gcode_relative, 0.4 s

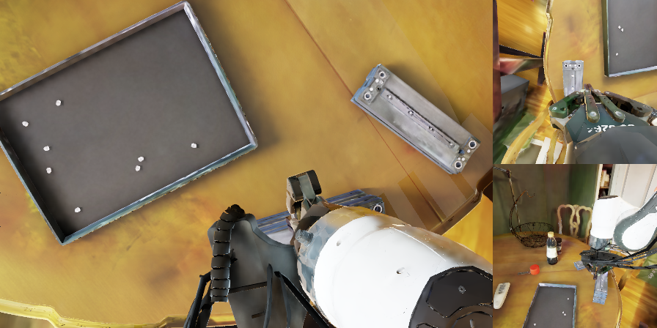R 466 78 103, -3 1 -100, 96 29 -2, 5. Camera 583 223 681, -9 -15 -98, 2 -99 15

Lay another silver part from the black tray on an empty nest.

G91 G1 X-8.7 Y-21.6 Z-15.1 A0.0 B0.0 C0.0 S0.0
